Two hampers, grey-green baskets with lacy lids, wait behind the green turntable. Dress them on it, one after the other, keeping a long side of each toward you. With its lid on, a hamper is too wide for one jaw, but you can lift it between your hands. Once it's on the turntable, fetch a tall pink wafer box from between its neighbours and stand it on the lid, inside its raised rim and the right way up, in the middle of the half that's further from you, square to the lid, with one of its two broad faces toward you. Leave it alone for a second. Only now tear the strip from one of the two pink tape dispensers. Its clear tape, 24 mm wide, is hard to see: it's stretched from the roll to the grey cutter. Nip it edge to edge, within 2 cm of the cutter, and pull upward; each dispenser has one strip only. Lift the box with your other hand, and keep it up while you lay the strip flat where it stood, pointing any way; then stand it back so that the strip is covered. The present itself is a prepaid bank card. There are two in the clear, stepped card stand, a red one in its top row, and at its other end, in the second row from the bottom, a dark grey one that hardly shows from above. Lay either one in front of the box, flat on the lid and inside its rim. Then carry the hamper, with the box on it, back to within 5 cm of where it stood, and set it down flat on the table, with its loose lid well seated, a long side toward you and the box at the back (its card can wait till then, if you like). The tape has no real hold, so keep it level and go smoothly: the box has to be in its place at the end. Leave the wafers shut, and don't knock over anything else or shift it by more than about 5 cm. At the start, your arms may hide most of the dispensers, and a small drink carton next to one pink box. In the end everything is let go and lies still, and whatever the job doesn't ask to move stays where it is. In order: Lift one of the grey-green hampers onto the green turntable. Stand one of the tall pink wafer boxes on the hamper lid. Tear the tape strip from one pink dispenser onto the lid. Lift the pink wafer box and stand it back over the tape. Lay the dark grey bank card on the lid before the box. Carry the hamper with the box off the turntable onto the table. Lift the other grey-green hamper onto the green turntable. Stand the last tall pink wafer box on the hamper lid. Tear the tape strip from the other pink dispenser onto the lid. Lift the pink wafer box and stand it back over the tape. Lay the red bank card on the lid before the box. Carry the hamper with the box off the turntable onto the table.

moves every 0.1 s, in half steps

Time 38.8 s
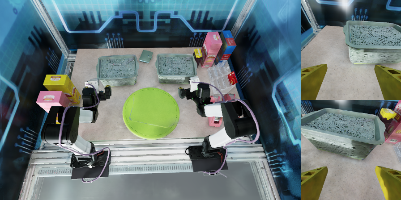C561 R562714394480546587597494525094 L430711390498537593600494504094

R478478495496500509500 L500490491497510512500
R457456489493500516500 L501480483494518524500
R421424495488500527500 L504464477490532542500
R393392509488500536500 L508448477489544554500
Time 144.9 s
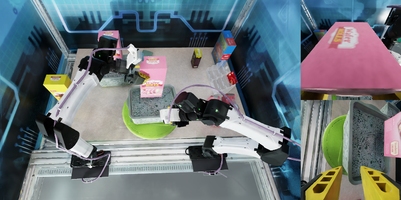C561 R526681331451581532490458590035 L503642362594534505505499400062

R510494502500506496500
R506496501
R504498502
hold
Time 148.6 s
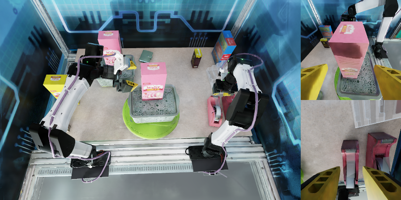C561 R602703372500600502599500488043 L490648361593536511511502401092

R498504495 L498496495495504498500
R497504497
R497504497 L501504503
R497502497 L500506504
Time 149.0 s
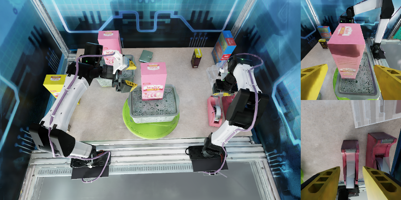C561 R602703372500600502599500488043 L489647360594534508509500400092

R497502497 L500504504
R499502497
R497502497
R497504497
R499502497
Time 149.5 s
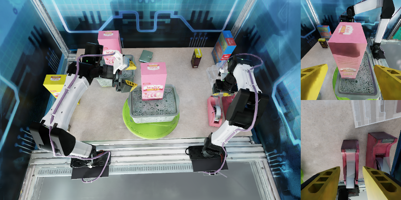C561 R602703372500600501599500488043 L489648360593535508509499400092

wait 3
L488500501
L478498501500496500500
L476498500
L485500500
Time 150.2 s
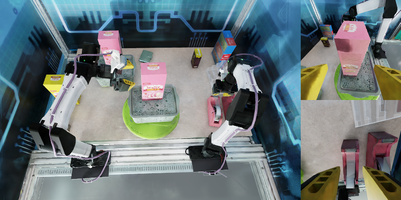C561 R602703372500600501599500488043 L486648362593535511512499401092

L494498499
L504496500501506498500
L510500502501506498500
L516504503498508499500
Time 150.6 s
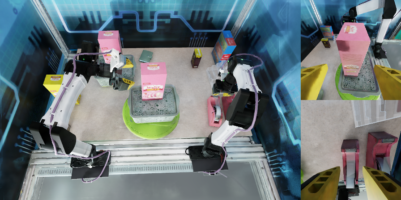C561 R602703372500600501599500488043 L486647363593534510511500401092

L519506502497508501500
L519502502500508500500
L515504496500506500500
L512504492
